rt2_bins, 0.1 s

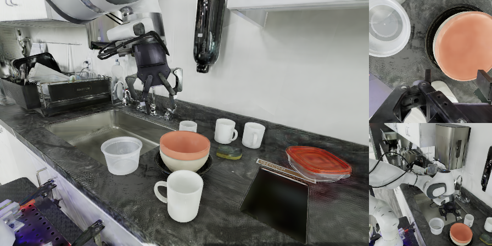R 386 -172 350, 12 -16 -98, 75 -63 20, 61. Camera 24 -474 499, 79 49 -37, 55 -83 7

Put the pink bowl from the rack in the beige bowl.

0 128 128 128 128 128 128 77
